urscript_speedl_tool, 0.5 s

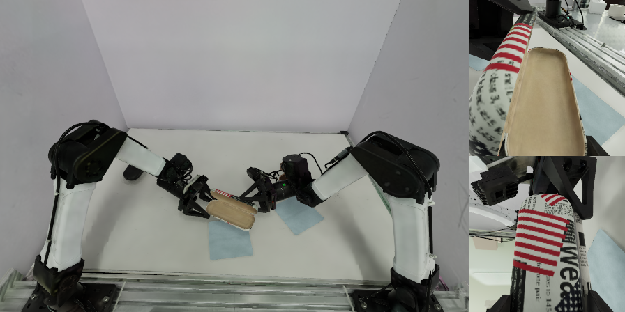R 37 552 428, -95 15 -26, 11 98 20, 57. L -70 596 438, 86 27 -43, -43 -7 -90, 55. Camera 656, 1 65 76, 100 -1 0

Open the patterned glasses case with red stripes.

speedl(in_tool([0.001, 0.001, 0.002, -0.01, 0.01, 0.00]), a=5) # right
rq_move(24) # right
speedl(in_tool([0.000, 0.001, 0.002, -0.01, -0.01, -0.03]), a=5) # left
rq_move(137) # left
